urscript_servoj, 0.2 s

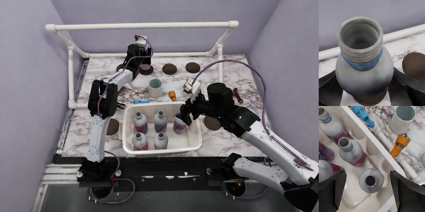R joints 38 56 53 -26 -14 -8, 226 -80 239, 51 72 -47, 81 -58 -1, 73. L joints -18 140 110 18 -1 -1, 661 97 130, 93 -29 -21, -30 -95 0, 64. Camera -112 25 855, 49 -1 -87, -2 -100 0
servoj([0.6549, 0.9848, 0.9303, -0.4455, -0.2486, -0.1454]) # right
rq_move(54) # right
servoj([-0.3091, 2.4386, 1.9126, 0.3191, -0.0088, -0.0141]) # left
rq_move(78) # left

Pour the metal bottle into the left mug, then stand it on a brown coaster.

servoj([0.6505, 0.9716, 0.8368, -0.3334, -0.2519, -0.1512]) # right
rq_move(72) # right
servoj([-0.3090, 2.4492, 1.8788, 0.3856, -0.0094, -0.0145]) # left
rq_move(97) # left
